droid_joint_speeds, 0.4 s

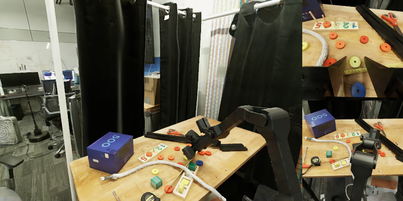R joints -26 113 64 0 -19 -21, 456 -162 48, 70 2 -72, 4 -100 0, 46. Camera 51 474 541, 71 -65 -25, -68 -73 -3

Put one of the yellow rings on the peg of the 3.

[-0.01, 0.16, -0.07, 0.22, -0.01, -0.02, 0.47]
